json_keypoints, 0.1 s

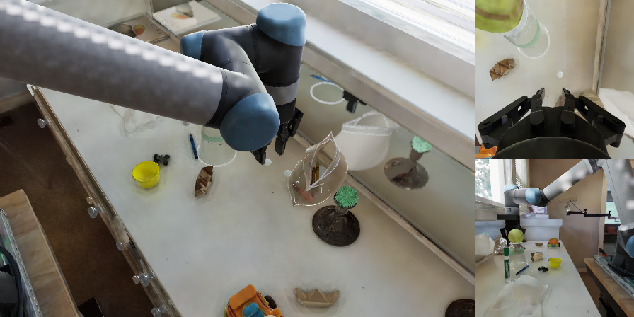R 602 -80 77, 1 0 -100, 100 -4 1, 40. Camera 235 -464 629, 40 55 -74, 81 -59 0
{"arm": {"points": [600.7, -80.5, 197.4, 571.6, -79.0, 77.2, 631.5, -81.2, 77.6]}}

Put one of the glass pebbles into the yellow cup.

{"arm": {"points": [627.6, -92.3, 186.6, 597.8, -97.4, 66.6, 657.2, -88.1, 66.6]}}
